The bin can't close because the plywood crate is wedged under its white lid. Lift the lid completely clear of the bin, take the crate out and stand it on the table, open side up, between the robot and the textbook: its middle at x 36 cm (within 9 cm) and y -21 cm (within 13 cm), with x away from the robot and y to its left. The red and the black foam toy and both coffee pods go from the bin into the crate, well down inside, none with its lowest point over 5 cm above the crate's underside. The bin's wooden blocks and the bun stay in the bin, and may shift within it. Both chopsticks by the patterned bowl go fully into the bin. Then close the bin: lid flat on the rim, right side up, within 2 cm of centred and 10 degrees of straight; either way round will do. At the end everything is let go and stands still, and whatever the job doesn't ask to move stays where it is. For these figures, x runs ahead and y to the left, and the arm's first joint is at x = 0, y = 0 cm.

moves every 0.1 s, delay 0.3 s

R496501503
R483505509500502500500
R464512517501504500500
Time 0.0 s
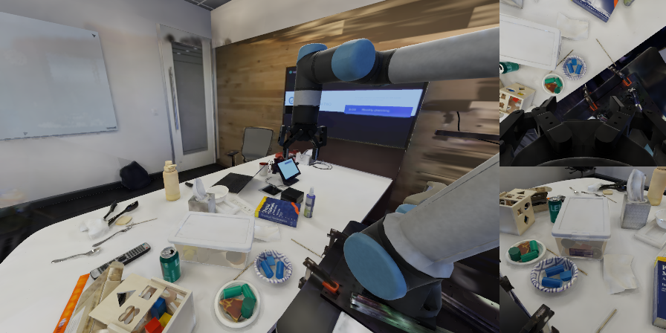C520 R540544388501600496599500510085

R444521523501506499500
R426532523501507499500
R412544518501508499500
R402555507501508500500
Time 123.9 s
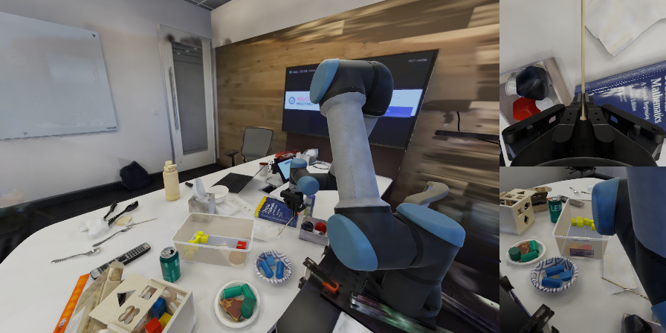C520 R563641456507599509422500563003

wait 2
R495499501500498499496
R481495504499491499496
R459490507498481499496
R436483507497471500496
R415476503497463500496
R399468496496456500496
R388462486496452499496
R381456473496449499496
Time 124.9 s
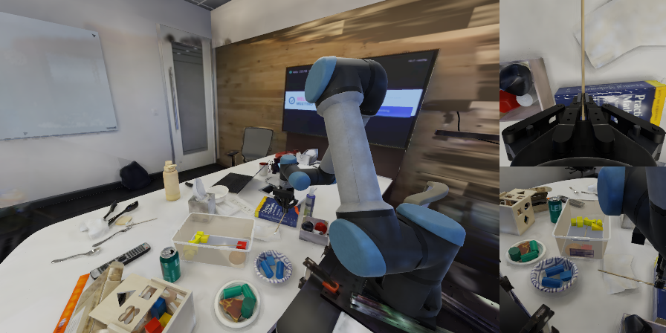C520 R543636458505600508406502535003

R381452459497449499496
R385449447497450500496
R396449439497453500496
R410452436497458500496
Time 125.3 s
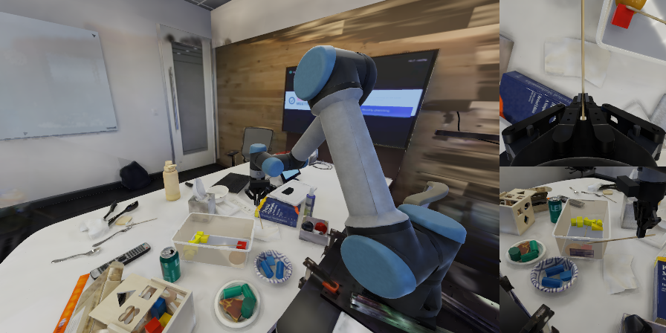C520 R507623453503600505402504481003

R428457440498464499496
R447466450498473500496
R468477466499483500496
R485489484500493500496
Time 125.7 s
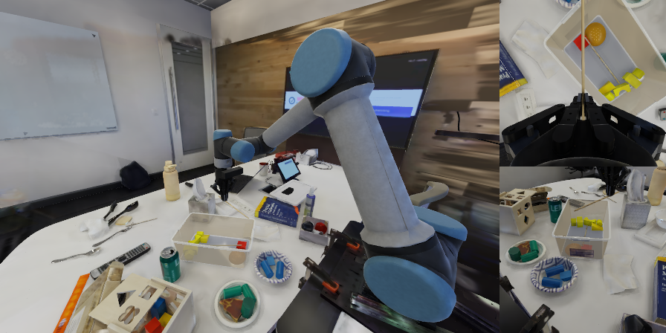C520 R470606432501600502428502430003

R495496494
R498498498
R498499498
R498499498
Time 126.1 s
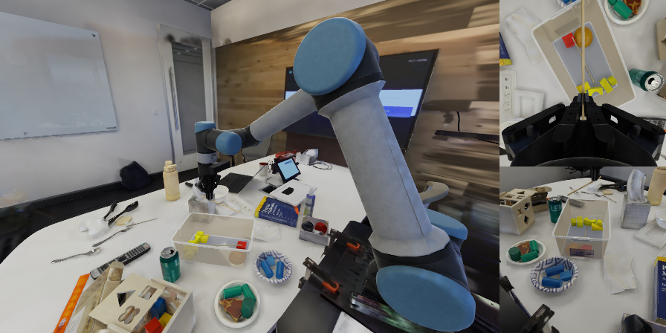C520 R460599422501600502444502417003

R498499498
R499500498
hold
hold
hold
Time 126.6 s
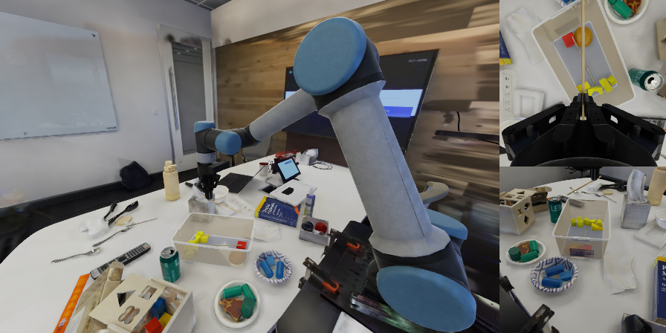C520 R459599422501600502444502417003

hold
R499506500
R496523502501499502496
R494546504502498504496
R494568504502497505496
R497580502503497505496
R501585499503497505496
R505581495504498505496
